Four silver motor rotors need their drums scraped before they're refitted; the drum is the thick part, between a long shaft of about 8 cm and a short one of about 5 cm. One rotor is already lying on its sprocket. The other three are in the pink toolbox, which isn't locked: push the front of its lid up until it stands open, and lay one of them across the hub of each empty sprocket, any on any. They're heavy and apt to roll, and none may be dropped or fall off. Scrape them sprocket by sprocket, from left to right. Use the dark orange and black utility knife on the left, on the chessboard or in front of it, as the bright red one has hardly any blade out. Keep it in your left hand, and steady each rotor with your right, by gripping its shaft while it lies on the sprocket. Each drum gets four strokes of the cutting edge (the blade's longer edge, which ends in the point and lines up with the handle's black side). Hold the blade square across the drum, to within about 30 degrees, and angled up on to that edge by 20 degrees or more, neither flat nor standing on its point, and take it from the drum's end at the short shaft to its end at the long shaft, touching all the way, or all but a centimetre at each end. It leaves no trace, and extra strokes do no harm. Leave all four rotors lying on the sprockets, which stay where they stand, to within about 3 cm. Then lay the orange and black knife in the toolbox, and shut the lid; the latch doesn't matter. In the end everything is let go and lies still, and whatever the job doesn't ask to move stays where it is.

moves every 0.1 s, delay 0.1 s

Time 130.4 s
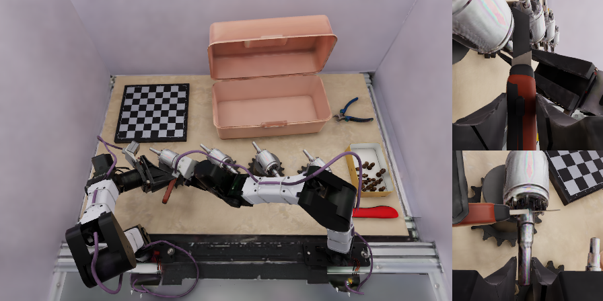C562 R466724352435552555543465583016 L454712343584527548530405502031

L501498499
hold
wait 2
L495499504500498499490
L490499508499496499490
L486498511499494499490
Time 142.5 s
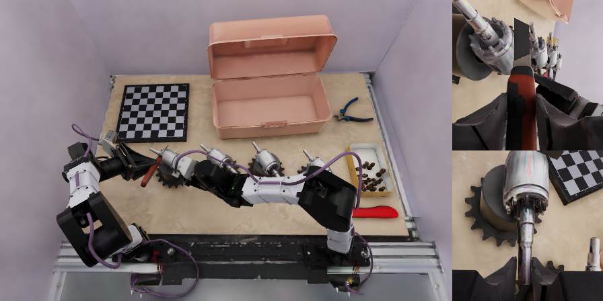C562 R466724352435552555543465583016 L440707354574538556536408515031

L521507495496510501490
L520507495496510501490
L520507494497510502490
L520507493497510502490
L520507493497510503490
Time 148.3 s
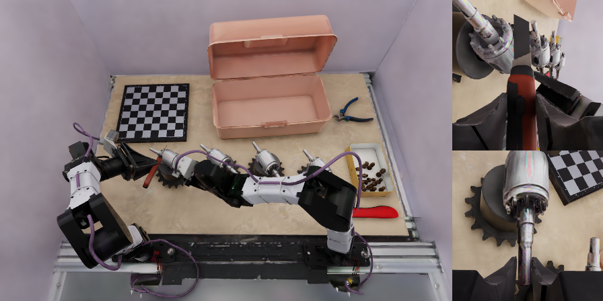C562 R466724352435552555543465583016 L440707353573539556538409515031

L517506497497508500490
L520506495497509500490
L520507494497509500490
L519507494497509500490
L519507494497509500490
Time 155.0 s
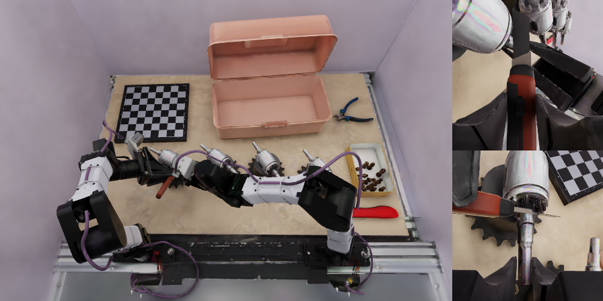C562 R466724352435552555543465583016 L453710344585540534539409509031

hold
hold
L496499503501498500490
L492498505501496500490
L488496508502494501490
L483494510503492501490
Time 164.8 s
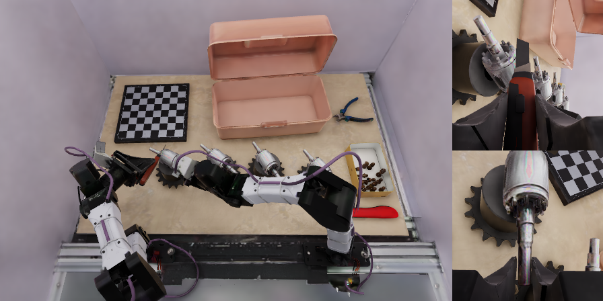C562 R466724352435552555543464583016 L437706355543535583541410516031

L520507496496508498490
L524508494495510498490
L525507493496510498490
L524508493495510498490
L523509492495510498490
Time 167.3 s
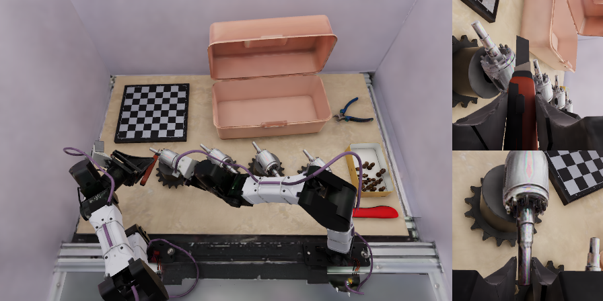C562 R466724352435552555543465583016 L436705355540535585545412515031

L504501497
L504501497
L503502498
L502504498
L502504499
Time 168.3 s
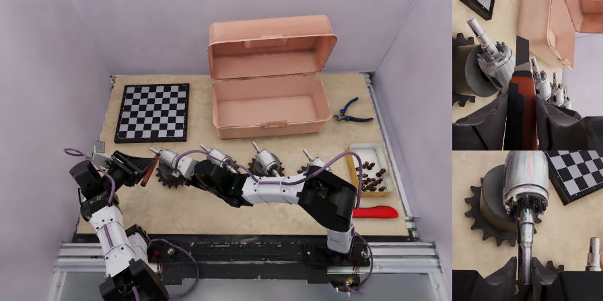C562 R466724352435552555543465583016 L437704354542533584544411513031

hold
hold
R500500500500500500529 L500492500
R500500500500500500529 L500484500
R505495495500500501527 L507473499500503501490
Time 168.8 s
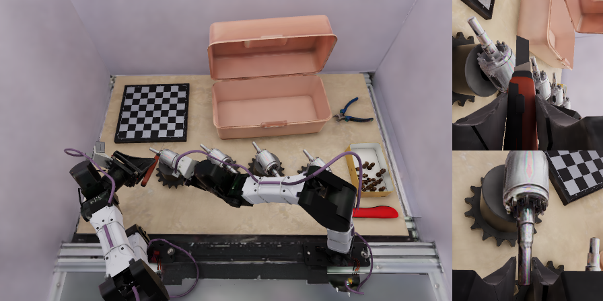C562 R466724352435552555542465583029 L437704354542533584544411514031

R509489491500500502500 L514461500501505502490
R519477481501499504500 L534456499504511502490
R527467473501498506500 L551460497504515501490
R533460463496500508500 L563474496504519500490
R535457459491503509500 L566482500506519499490
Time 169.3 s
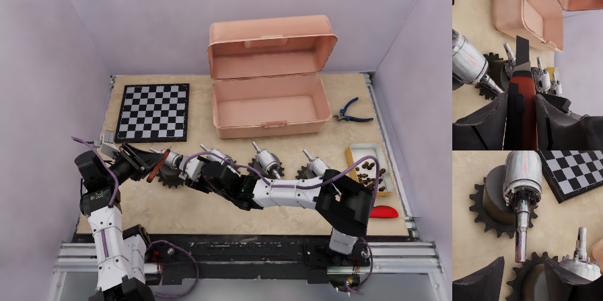C562 R472717347432548555542465584044 L450693351556531577546411502031

R542468467487508508500 L558492506507515500490
R550484477485512506500 L551500511507511501490
R561508496483515501500 L536511516503504502490
R567523509481517499500 L525515520500500503490
R564532517480516499500 L512513522500497503490
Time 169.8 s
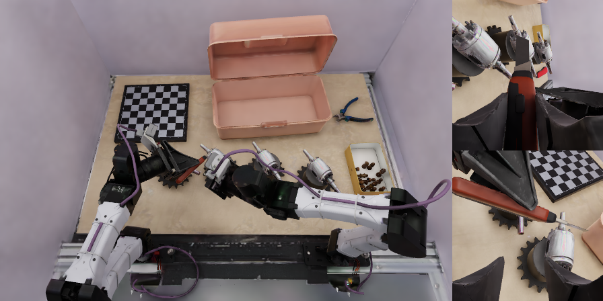C562 R486698337428542555551480583044 L475694348577529557543411488031

R558535519479515500500 L504511521500496502490
R539539510481510501500 L499504516502495501490
R524543503484506501500 L498499512503496501490
R511542497488502500500 L498497509504496501490
R504536496491501500500 L498497508503497501490
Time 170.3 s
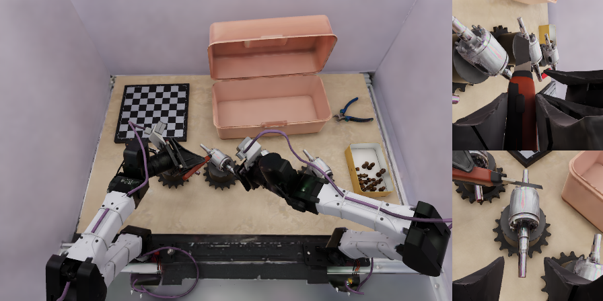C562 R505706344437550559565493576044 L477699351576533556545411491031

R499520499495501502500 L498497508503497501490
R497512501497502502500 L498498507502497501490
R498511502497502501500 L498498506502497501490
R499512502497503501500 L499498505
R500513502497502500500 L499498503
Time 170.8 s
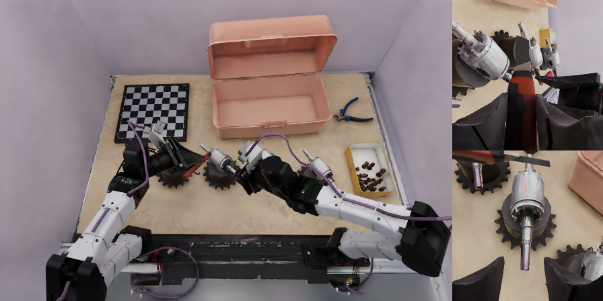C562 R505710343436552556564496577044 L477699353574532558545411491031

R500513502496502500500 L500498502
R500513501497502499500
R501508501498502500500
R501504501
R500500500 L501498500
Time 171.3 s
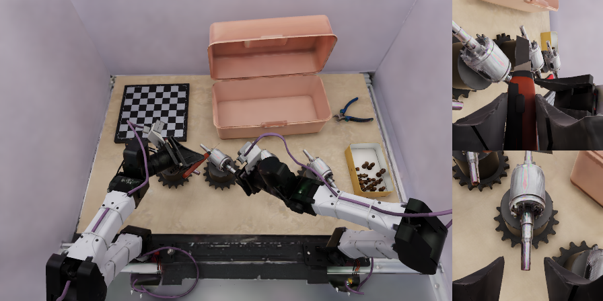C562 R505713343437554556565498576044 L477699354574532560546412491031

R499498501 L500498500
R500498501 L500498500
hold
L501498500
L501498500
R499507502498500497500 L499503504499500500490
R497514503497500495500 L498508508497499500490
R495524505495501493500 L498513511496499500490
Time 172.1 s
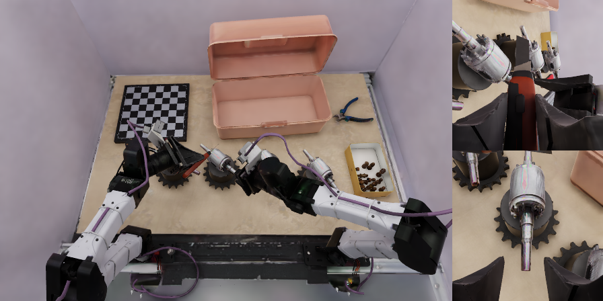C562 R505713343436553556566499575044 L477699354574532560546412491031

R492527507494501492500 L498514512495499500490
R492519508496501494500 L498511510497500500490
R491509509498501496500 L499507508498501499490
R492498507 L499501504
R493492506 L500497502
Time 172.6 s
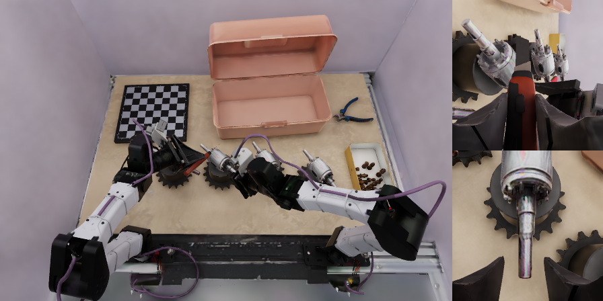C562 R504726344444565551566497575044 L476706358572538558547412499031

R495491505 L500496500
R496491504 L500496500
R496492504 L500497499
R496492504 L500497499
R496493504 L500498499
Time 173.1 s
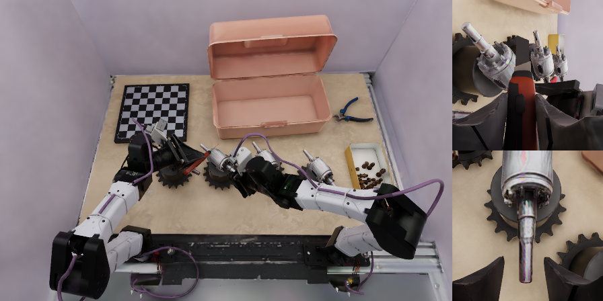C562 R504725345444564552566497575044 L476705358573537558547412498031

R498496502
hold
R502503499
R502503499
R502503498
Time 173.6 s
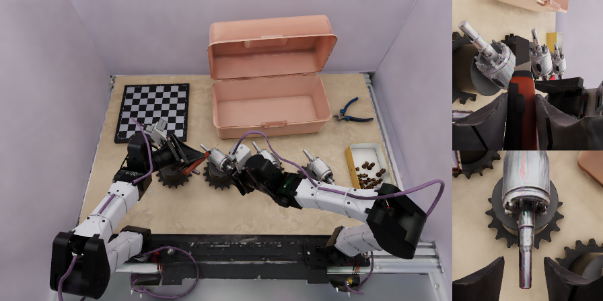C562 R502723346443563553566497575044 L476705358574536557546411497031

R501503498
R501502499
hold
hold
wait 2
R500500499500500500460
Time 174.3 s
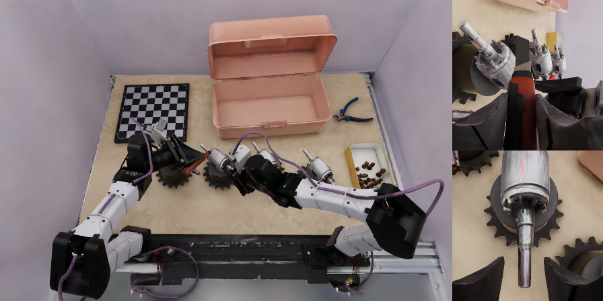C562 R503724346444564553566497575044 L476705358574536557546411497031

R500500499500499500460
R500500499500499500470
R500500500500500500486
R500500499500500500485
R500500499500500500485
hold
L499500501
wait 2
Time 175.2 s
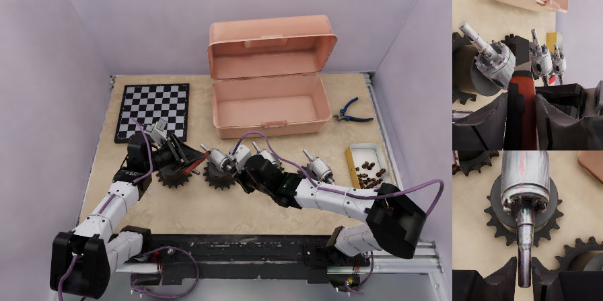C562 R503724346444564553566497575016 L476705358574536557546411497031

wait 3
L500504500498499501490
L500509501496499501490
L500511501495499501490
L500513501494499501490
L506509497496502501490
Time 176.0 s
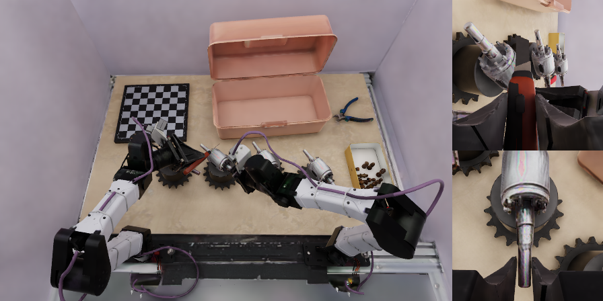C562 R503724346444564553566497575016 L476706358573538556546411499031

L511507492497504501490
L516507487497506501490
L520507483497508501490
L520507482497508501490
L519508482497508501490
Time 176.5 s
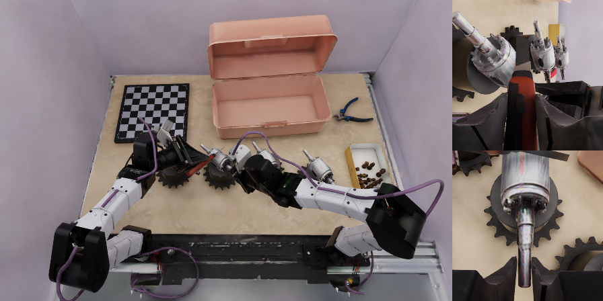C562 R503724346444564553567497575016 L480707356577539551546411497031

L518508481497508501490
L517508481496508501490
L517508480496508502490
L517508479496508502490
L512501482499506501490
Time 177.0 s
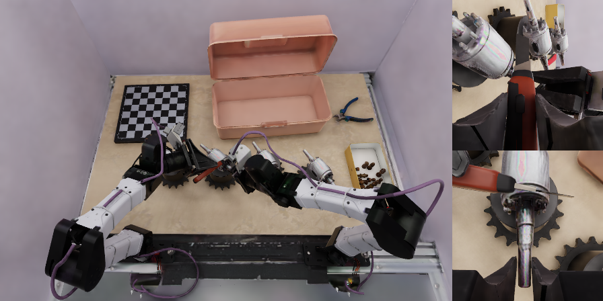C562 R503724346444564553567497575016 L487707350582538543546411492031

L505494488502503500490
L493483494506497499490
L486474496509494498490
L477476500508489499490
L471485504504485501490
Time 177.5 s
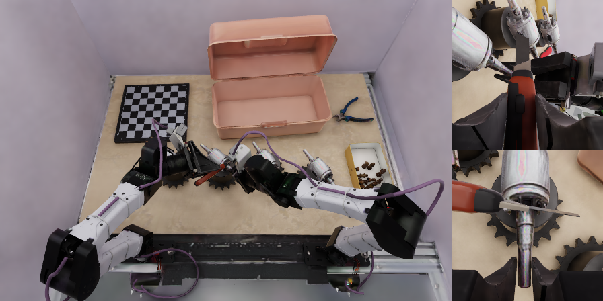C562 R503724346444564553567497575016 L488701346584533543543411484031

L470502513498484503490
L471515520493485503490
L477524524490488503490
L482527525490491502490
L491523517492496501490
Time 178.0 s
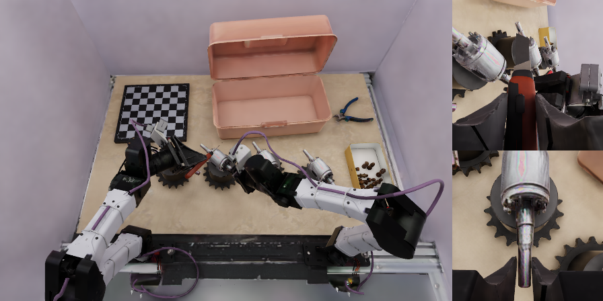C562 R503724346444564553567497575016 L478700354575533557546412491031

L496515512496498499490
L500505506
L502500502
hold
L501501498
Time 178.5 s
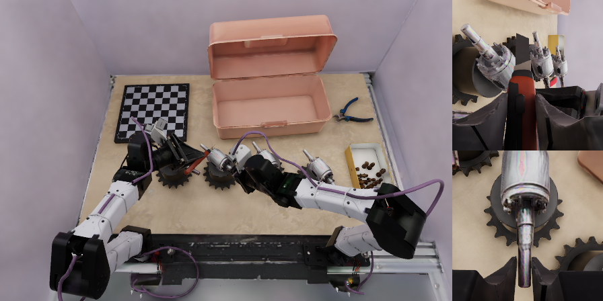C562 R503724346444564553567497575016 L476704359572537558547412497031

L501502497
L501503497
L501503497
L500504497
L500504497
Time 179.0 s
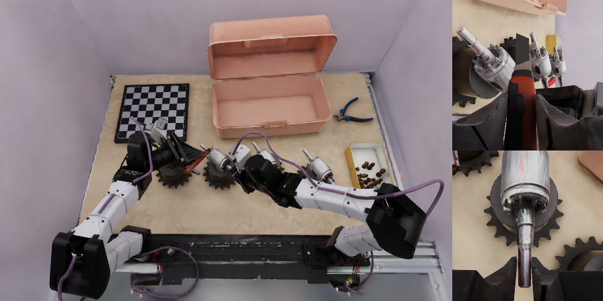C562 R503724346444564553567497575016 L476704359573535558546411496031

L500505497
L500505497
L500504498
hold
hold
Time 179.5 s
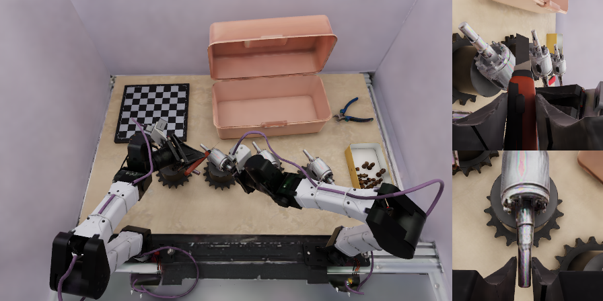C562 R503724346444564553567497575016 L476705358573536558546411497031

hold
L500504500498501501490
L501509501496501501490
L501511501495501501490
L500512501495500502490
L506507497497503501490
L511506492498505501490
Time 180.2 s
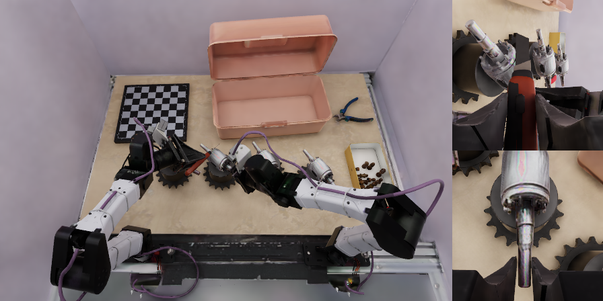C562 R503724346444564553567497574016 L477707358573538556546411500031

L517506488497508501490
L520507484497509502490
L520507482497510502490
L520507481497510502490
L519507481497509502490
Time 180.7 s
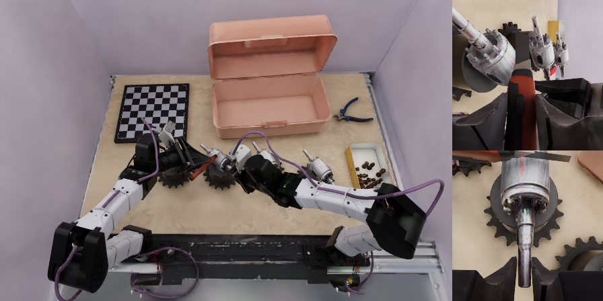C562 R503724346444564553567497574016 L482707355578538550546411497031

L518507481497509502490
L518507480497509502490
L517507480497509502490
L511500485499506501490
L505493490502504500490
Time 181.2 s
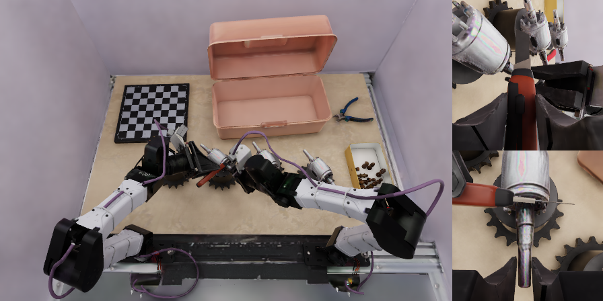C562 R503724346444564553567497574016 L489708348583538540545411492031

L494482495506498499490
L487473497509495499490
L478473500508491500490
L472482505505487502490
L470499516499485504490
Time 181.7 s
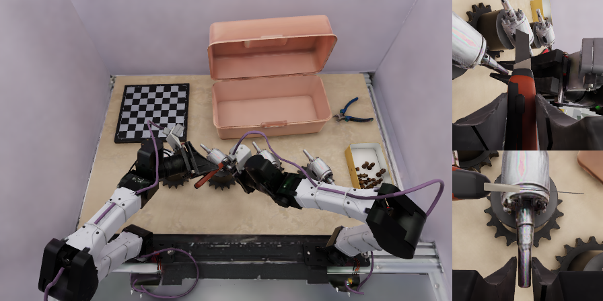C562 R503724346444564553567497574016 L487699346584531545542411484031

L472510524496485504490
L477518528494488503490
L482521529494491502490
L490518523495495502490
L496512517498498501490
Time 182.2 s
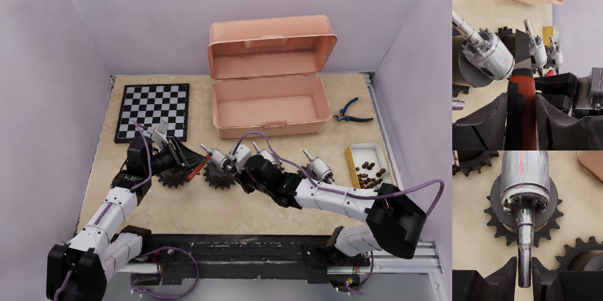C562 R503724346444564553567497574016 L478703354574536556546411496031

L500503509
L500497505
L500495504503501500490
L500495503
L500496502
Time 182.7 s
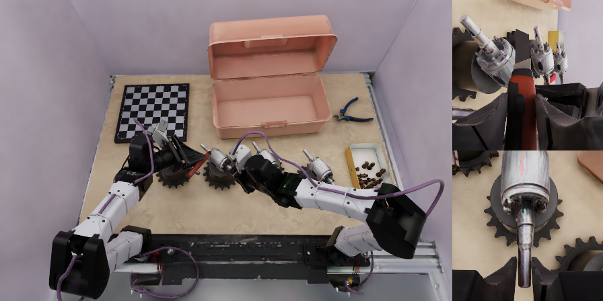C562 R503724346444564553567497574016 L477706357574538556546411499031

L500496502
L500496503
L500496503
L500496503
L500495502
L500495502
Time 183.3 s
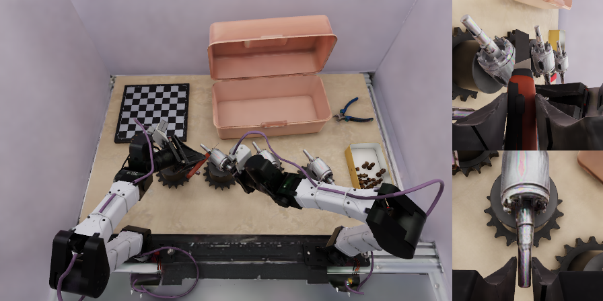C562 R503724346444564553567497574016 L477706357574538556547411499031

L500496502
L500497501
hold
hold
hold
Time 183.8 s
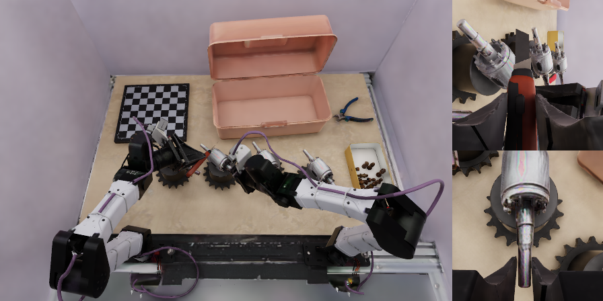C562 R503724346444564553567497574016 L477705358574537556546412497031

hold
L501501499
L502502498
L502502498
L502502499
L502502499
L502503499
L501503499
L500503499
L500504499
L500504499
L499504499
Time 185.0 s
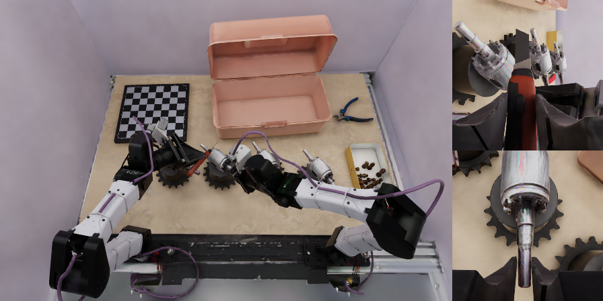C562 R503724346444564553567497574016 L477704358574536556546411496031

L499504499
L499504499
L499504499
L499503499
hold
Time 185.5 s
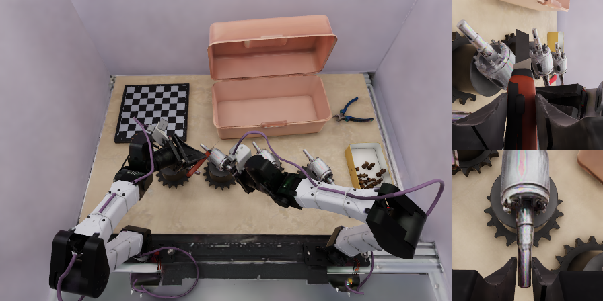C562 R503724346444564553567497574016 L477705358574537557547412497031

hold
hold
hold
L501500499499501500490
L502500498
L502500498
hold
hold
hold
hold
L501500499
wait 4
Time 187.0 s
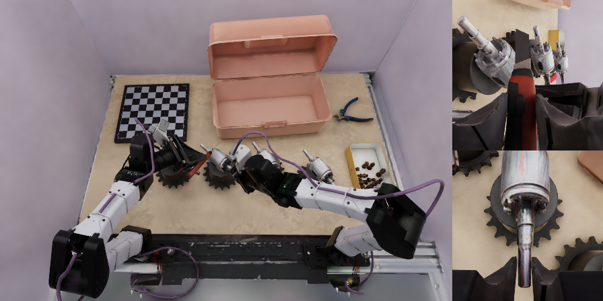C562 R503724346444564553567497574016 L478706357574538556547412498031

hold
L501498501
L501498501
L500498501
L500498501
L500498502
L500498501
L500498502
L500498502
L500501502
L499505503498500500490
L499509503497500500490
L500510503496500501490
L506506498498503500490
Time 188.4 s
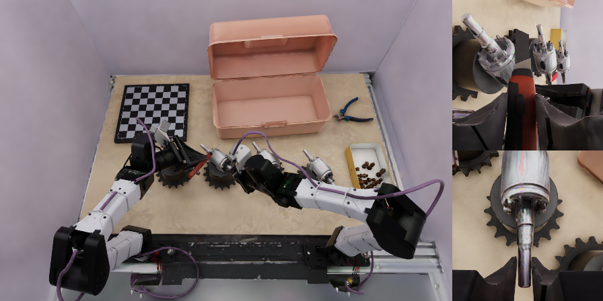C562 R503724346444564553567497574016 L478707357574539554547412500031

L510506492498505500490
L515506487498507501490
L519507483498509501490
L519507482498509501490
L518508482498509501490
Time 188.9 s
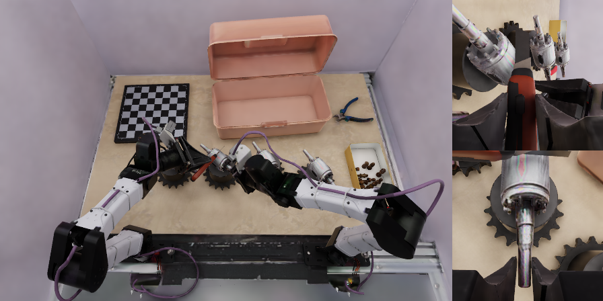C562 R503724346444564553567497574016 L482708355577540549547412498031

L517507482498509501490
L516508481498509501490
L516508481497509501490
L516508480497509501490
L510501484500506500490
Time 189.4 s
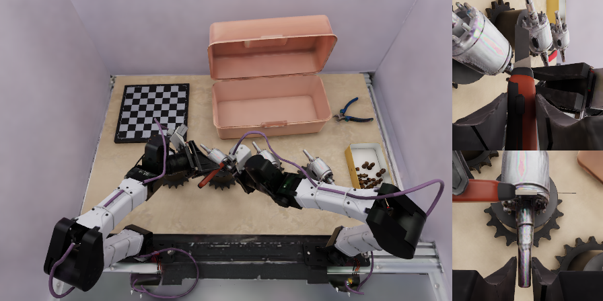C562 R503724346444564553567497574016 L488708349582540541546412493031

L504492489503504499490
L493481495507499498490
L487473497510495497490
L478474501509491498490
L472482506507487500490
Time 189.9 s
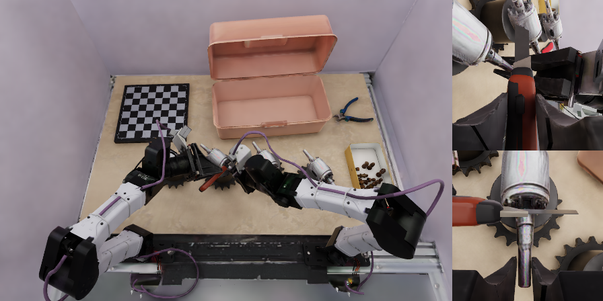C562 R503724346444564553567497574016 L490702344585535540544411486031

L470499516500485502490
L471512523496485503490
L477521527493489503490
L482524528493492502490
L490520521495496501490
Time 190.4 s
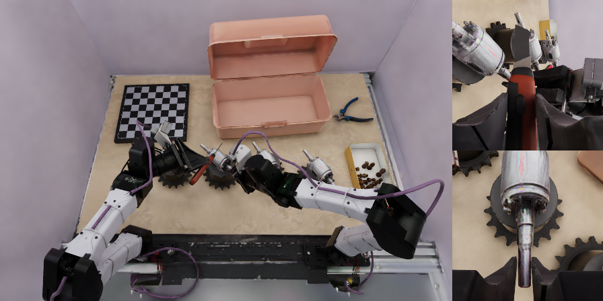C562 R503724346444564553567497574016 L480701352576535554546412493031

L495512516499499499490
L499501508503501498490
L500496505504501498490
L500496502504501498490
L500497501503502499490
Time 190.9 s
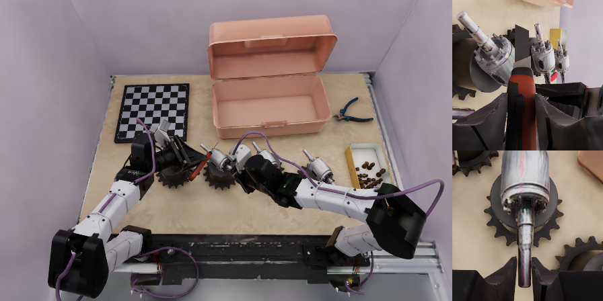C562 R503724346444564553567497574016 L478706356574540555547412500031

L500497500503502499490
L500498500502501499490
hold
hold
hold
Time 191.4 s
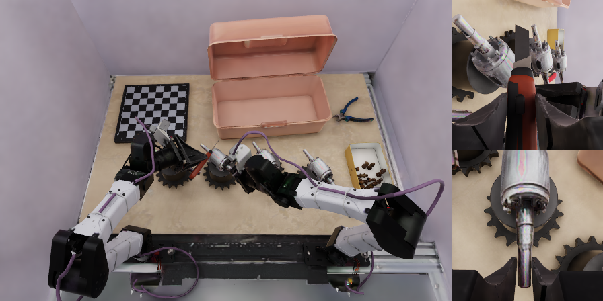C562 R503724346444564553567497574016 L478705357574538555546411498031

L500502499
L500503499
L500503498
L500503498
L500505498
L501506498499501501490
L501506498
L501505498
L501505498
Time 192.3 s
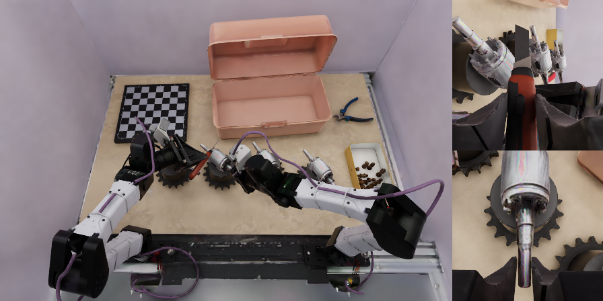C562 R503724346444564553567497574016 L478705357575537555546411497031

L501505498
L501505499
L501504499
hold
hold
hold
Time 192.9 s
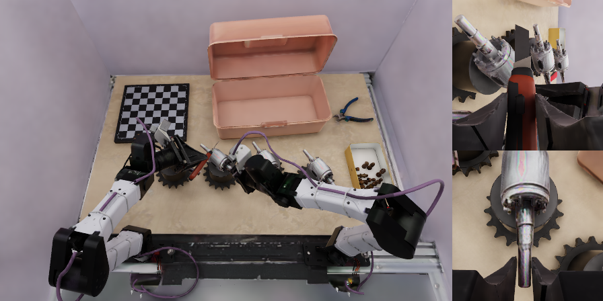C562 R503724346444564553567497574016 L478706357575538555547412498031

hold
L500503500498500500490
L501507500497500500490
L501510500496500500490
L501511500495500501490
L506507497496502500490
L510506492496504500490
L516506487496507501490
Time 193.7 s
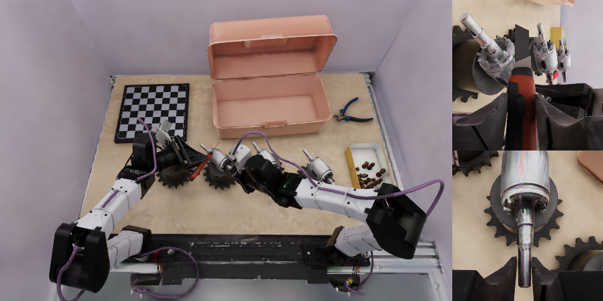C562 R503724346444564553567497574016 L479708357575539553547412499031

L519507483496508501490
L519507481495509501490
L518507481495508501490
L516506482495508501490
L516506480495508501490
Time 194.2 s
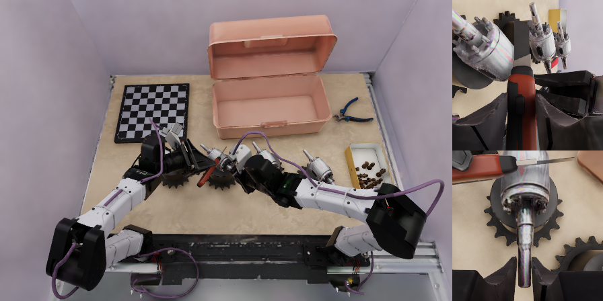C562 R503724346444564553567497574016 L486709352580539545546412494031

L516506480495508502490
L516506479495508502490
L510499484498506501490
L503492490501503499490
L493480497505498498490
